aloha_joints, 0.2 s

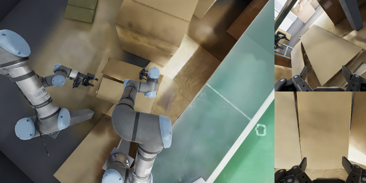R joints -70 -144 -96 -30 89 -80, 646 -180 -179, 1 -2 -100, 98 18 0, 87. L joints -44 -147 -133 -31 47 -168, 390 221 -186, 15 -82 -55, -71 30 -64, 87. Camera 430 -175 952, 7 4 -100, 50 -86 0
[-0.776, -2.563, -2.322, -0.545, 0.818, -2.937, 1.00, -1.213, -2.515, -1.680, -0.521, 1.549, -1.401, 1.00]

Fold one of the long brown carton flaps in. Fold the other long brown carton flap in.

[-0.769, -2.543, -2.327, -0.564, 0.822, -2.927, 1.00, -1.213, -2.515, -1.680, -0.521, 1.549, -1.401, 1.00]
